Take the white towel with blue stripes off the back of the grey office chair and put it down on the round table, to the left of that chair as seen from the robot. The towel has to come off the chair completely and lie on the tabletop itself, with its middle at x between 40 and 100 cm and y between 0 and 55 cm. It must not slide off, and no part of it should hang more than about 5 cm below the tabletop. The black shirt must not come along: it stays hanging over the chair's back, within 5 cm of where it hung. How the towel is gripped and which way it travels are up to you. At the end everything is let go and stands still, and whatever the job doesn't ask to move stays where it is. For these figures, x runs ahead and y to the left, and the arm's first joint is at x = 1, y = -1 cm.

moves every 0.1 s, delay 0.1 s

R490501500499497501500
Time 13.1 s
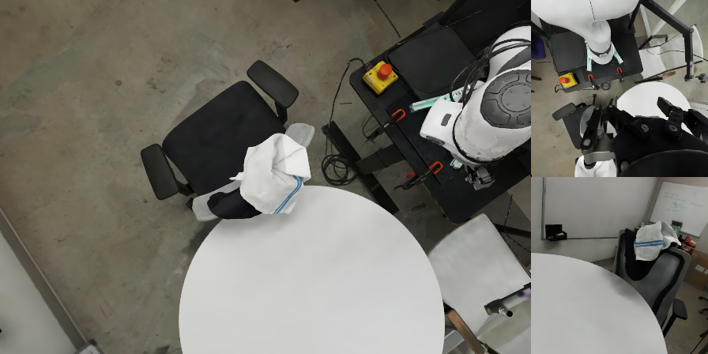C585 R605678276534594496529486406088e683609341

R481502501499495501500
R461503502498490503500
R443504503498486504500
R423505502497481505500
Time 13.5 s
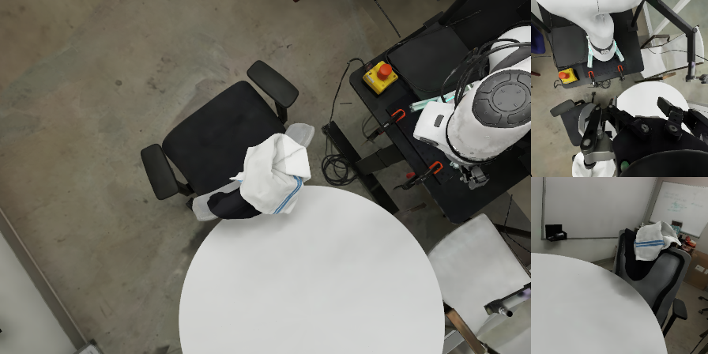C585 R599679277532595496537484408088e679607339

R411506501497478505500
R404507501497476505500
R401509500497475505500
R399510500497474506500
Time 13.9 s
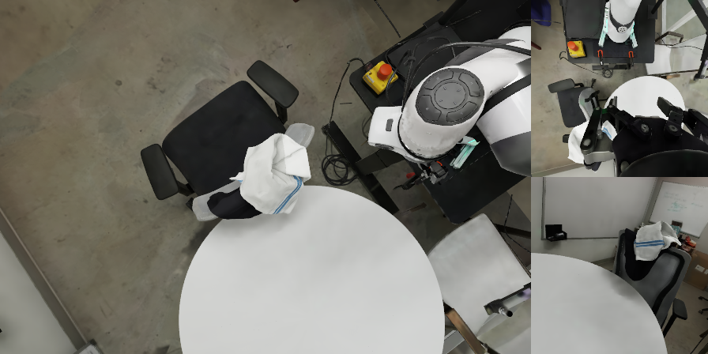C585 R578682278527596497554482418088e666603333

R399510500498474506500
R399511501498474507500
R399512501498474507500
R399514501498474507500
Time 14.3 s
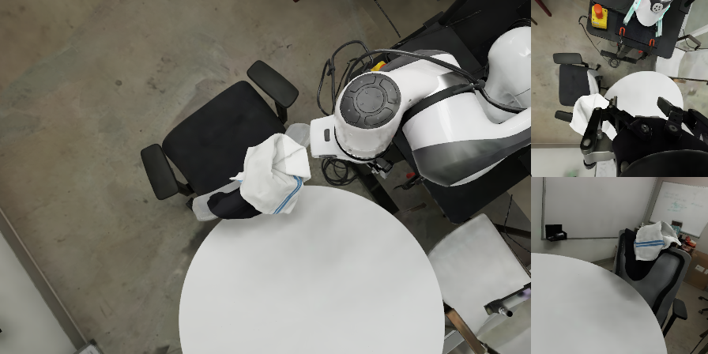C585 R548687279521598499576483437088e645602321

R400515501498474507500
R400518500497474507500
R400520500496474506500
R408521499495477505500
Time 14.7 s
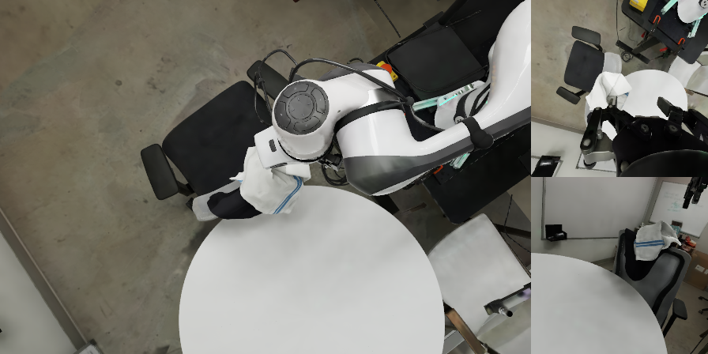C585 R522692280514599501591488460088e627607311

R415521499496479505500
R432517498496484504500
R446512497497487504500
R464504495497492503500
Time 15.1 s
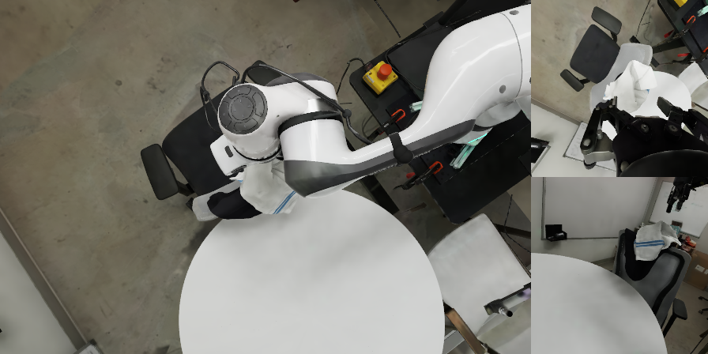C585 R503700281511599500597490477088e613614305

R477498495498495503500
R485494495498497502500
R490493495498498502500
R492494496
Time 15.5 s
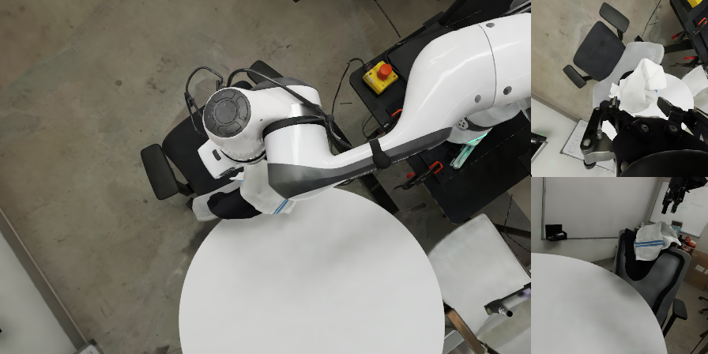C585 R498700281509600501598491480088e609617304

R493496497
R494497498
R496499499
R498500499
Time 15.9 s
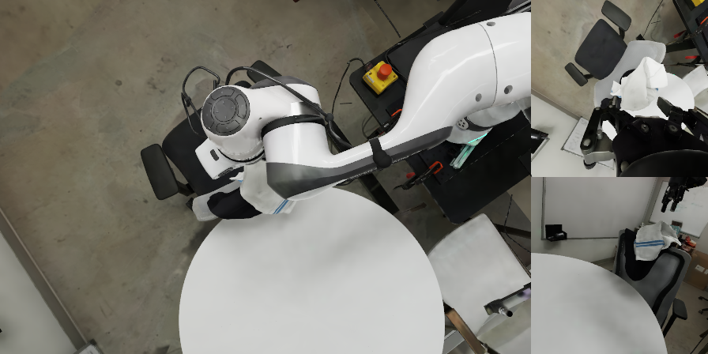C585 R497699280508600499598492481088e608617304

hold
hold
hold
hold
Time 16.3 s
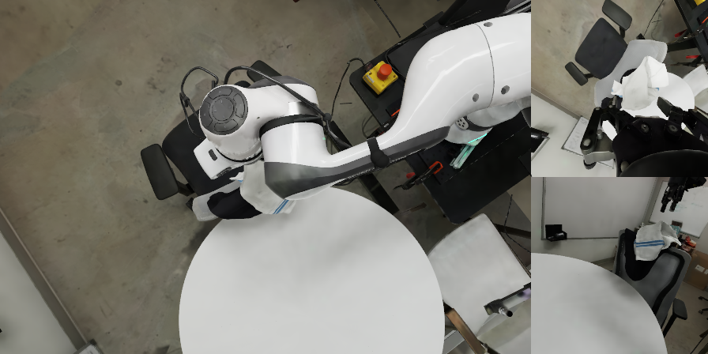C585 R496699280508600499598492481088e608618303

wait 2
R503509498
R505519495
R506531495
R507541496
R504543498
R502541500
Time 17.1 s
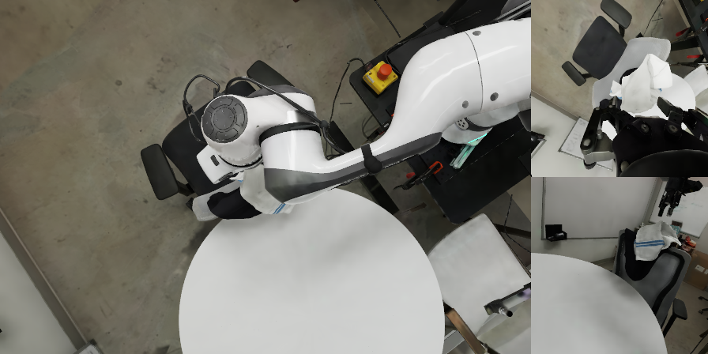C585 R497709278509600499598491482088e606619302

R501535501
R500530501
R502525500
R504521500
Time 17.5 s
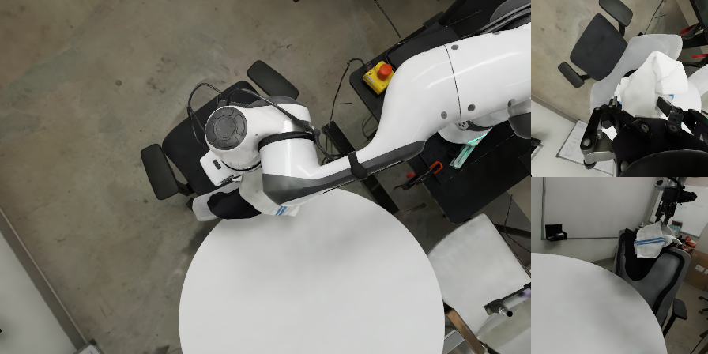C585 R497718278509600500598491481088e604621301

R506516500
R507512500
R508508500
R507506500
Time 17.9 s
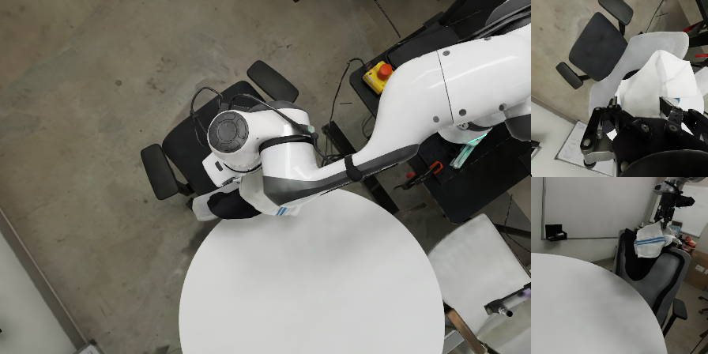C585 R497722278509600500598491481088e604621301

R507504500499499501460
R506503500499499501460
R506502500499499501460
R506502500499499501460
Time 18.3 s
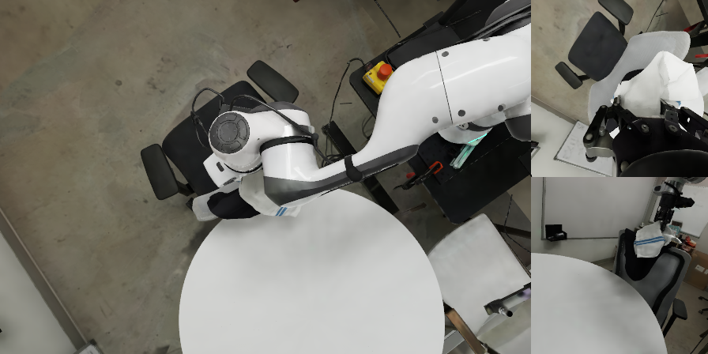C585 R497723278509600500598491482069e604621301

R506503500499500501460
R506503500499500501460
R506503501499500501460
R506503501
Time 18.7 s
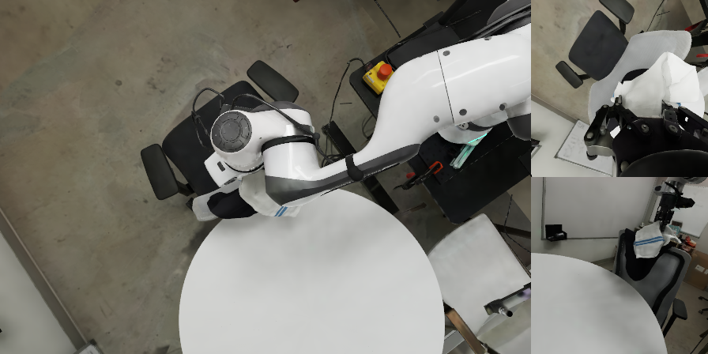C585 R497723278508600499598492482068e604621301

R505495501
R504486500
R502468499
R501451499
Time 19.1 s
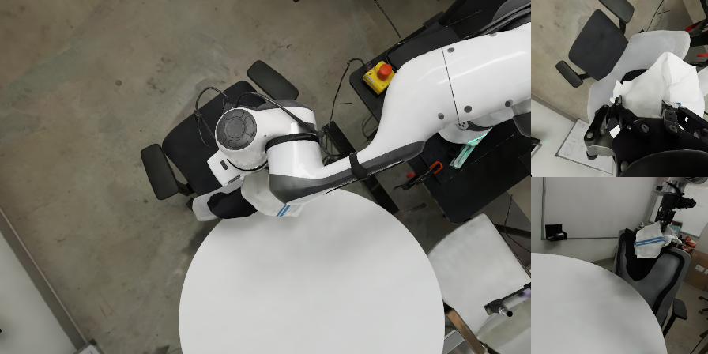C585 R499722278507600498598492482068e607619302

R501432499
R500418499
R500411497
R501411496504501499490
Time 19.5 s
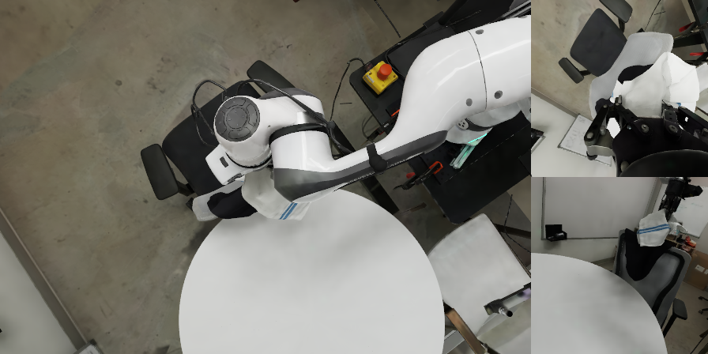C585 R500703276507600495598492484068e610616304

R503426493505502499490
R504440489505502499490
R502463493505502499490
R499480498506502499490
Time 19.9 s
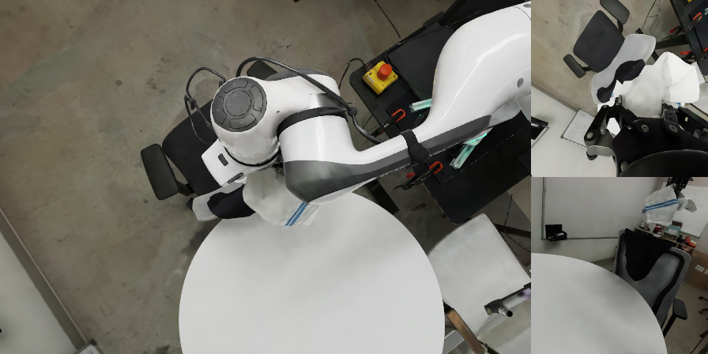C585 R503684272507600494599492485068e614613306

R496490503506503498490
R496493505506503498490
R495493505505503499490
R494492505505503499490
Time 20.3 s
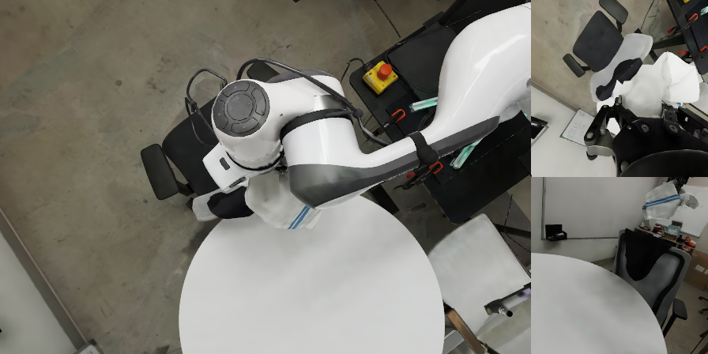C585 R504684272508600495598491484068e614613305

R492492503504502500490
R491490501503501501490
R491490499
R494490499
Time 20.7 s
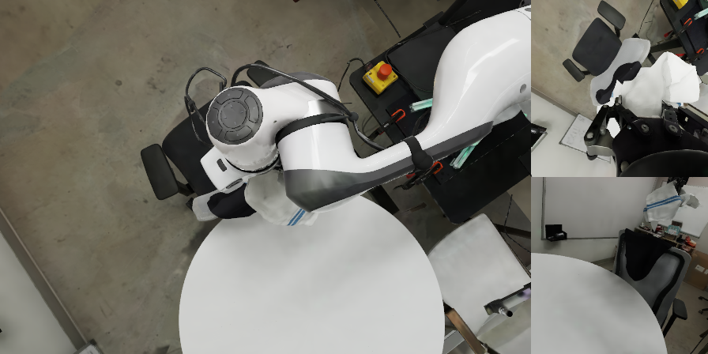C585 R503683273509600499598491482068e612614304

R497493499
R499496500
hold
hold
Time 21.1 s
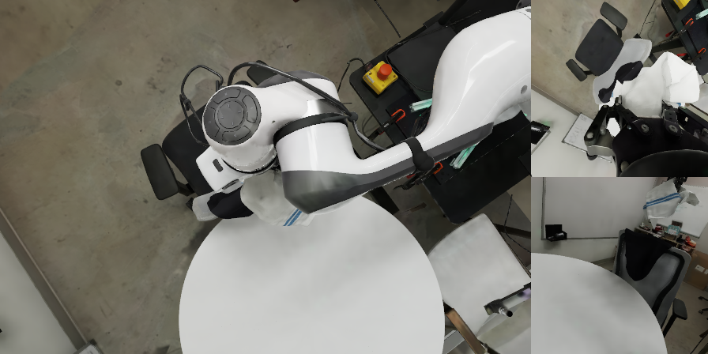C585 R501681273508600499598492482068e612615304

R502501500
R502501500
R502501500
R501501500
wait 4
R506500492
R511499484
R520496467
R529494454
R539492439
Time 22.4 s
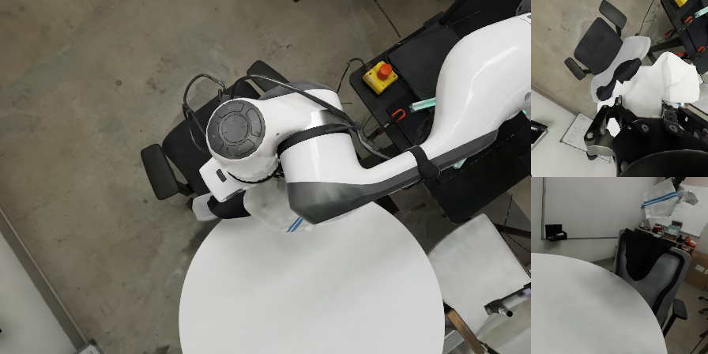C585 R504682267509600499598491483068e613615302

R545491431
R548493427
R549496427499501501490
R547502428497502500490
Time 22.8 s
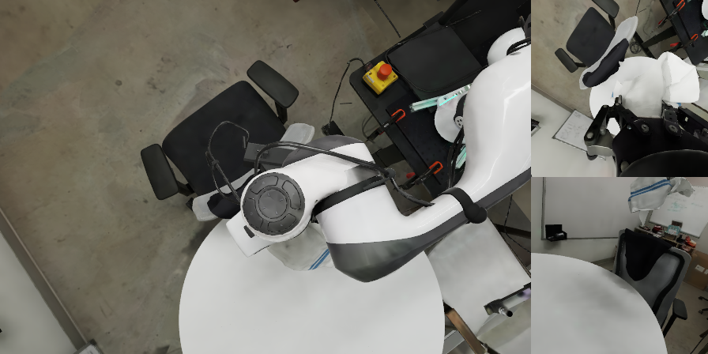C585 R518680242510600500598490483068e617613298

R544508429495502500490
R541517430492502500490
R541524429491502499490
R539535432490502499490
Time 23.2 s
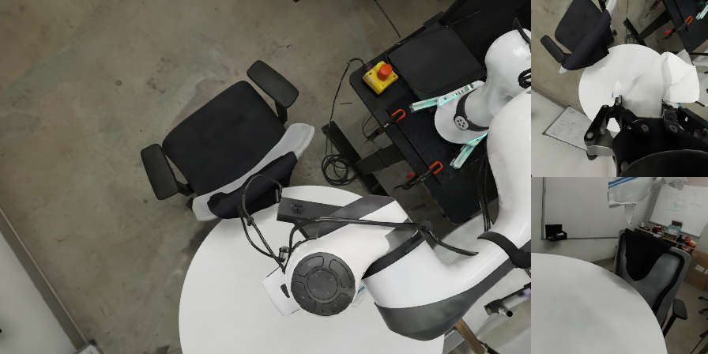C585 R532684220511599497598489484068e621613294

R537543434490503498490
R532555441490503498490
R528565446490503498490
R522573456490503498490
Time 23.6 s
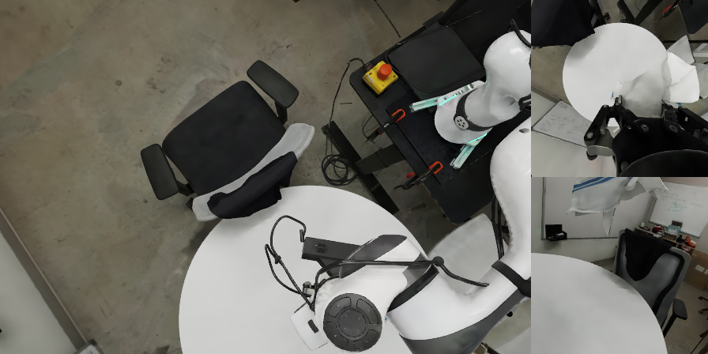C585 R543699202513599489598486485068e621615289

R518578462490503497490
R513581471490503497490
R510583476490502498490
R506584481490501498490
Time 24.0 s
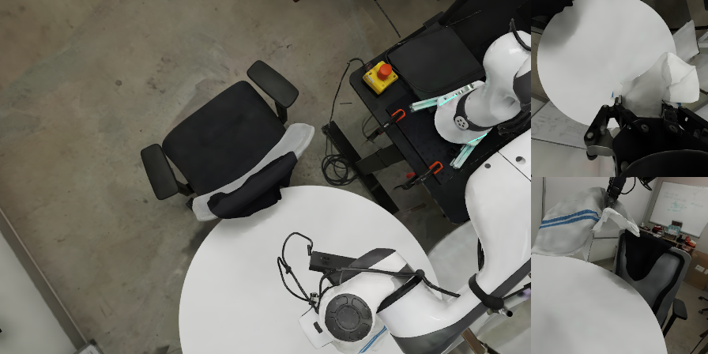C585 R549724192516597482597481484068e618620284

R504585485490500498490
R501582489490500498490
R498579491491501499490
R496573493493501500490
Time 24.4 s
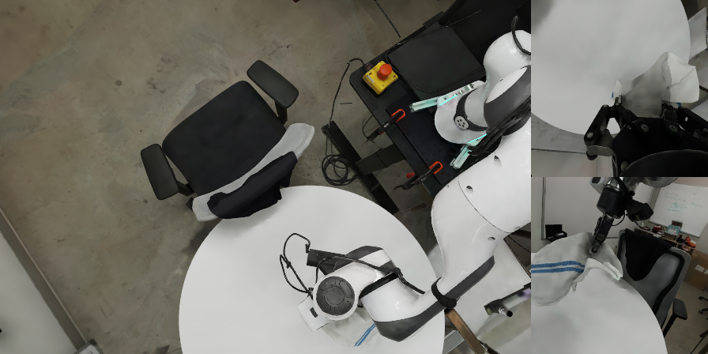C585 R552751190518596477597478486068e612628278

R495568493495501500490
R495560492495501501490
R494555490495501501490
R491552492496502501490
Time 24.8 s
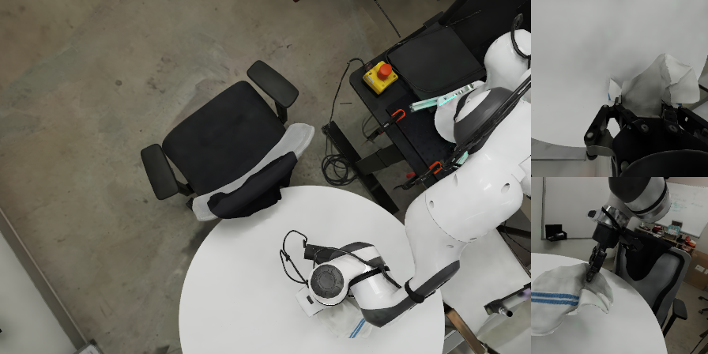C585 R553771190519595476597478487068e606638273

R490549491496502500490
R489541489495502500490
R489535488495502501490
R490526488495502501490
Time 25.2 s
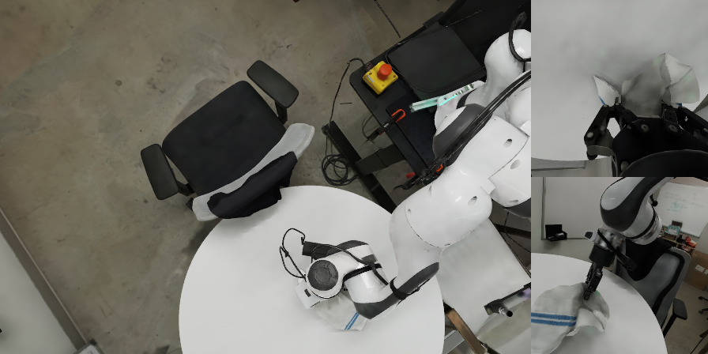C585 R553785191519595476596478486068e602646270

R491520488495501501490
R491511489495501501490
R491504489495502501490
R491500490495502500490
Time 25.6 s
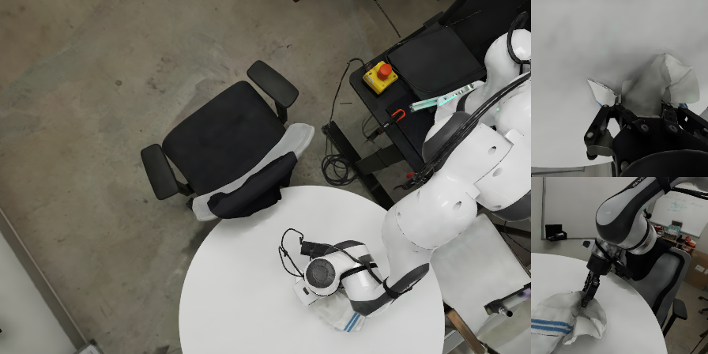C585 R552791190519595476597478487068e600650269

R492498491495502500490
R492499492496502500490
R493499492496502500490
R494499494497501501490
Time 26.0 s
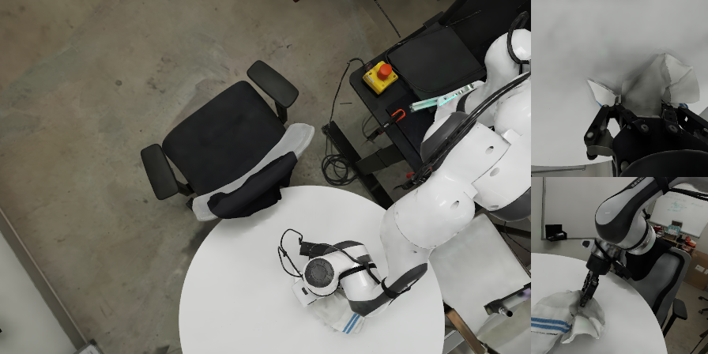C585 R551790189519595474596477486068e599651269

R496500496
R498500498
hold
hold
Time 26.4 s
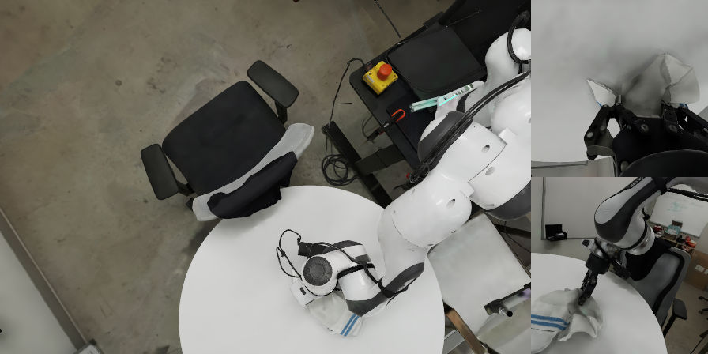C585 R550791188518594472597478486068e599652269

hold
R501499500500500500520
R500499500500500500520
R500498501500500500520
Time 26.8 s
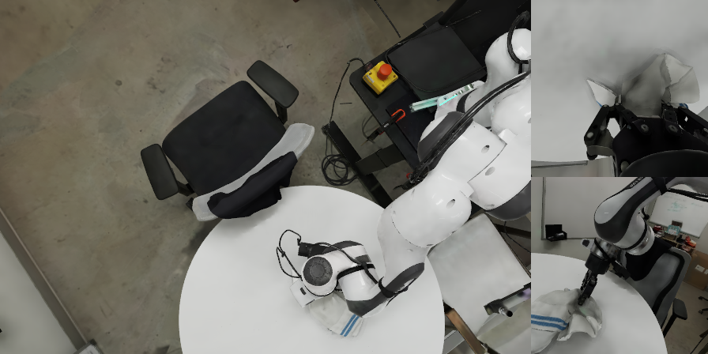C585 R550790188518594472597478486072e599652269

R500497501500500500512
R498489501
R496481502
R493465503
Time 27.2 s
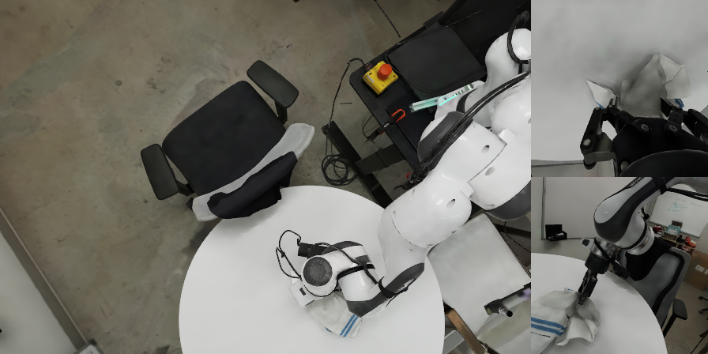C585 R549790187517594472597478486088e599651270

R492451505
R492440508
R493434511503500497500
R497442514504500497500
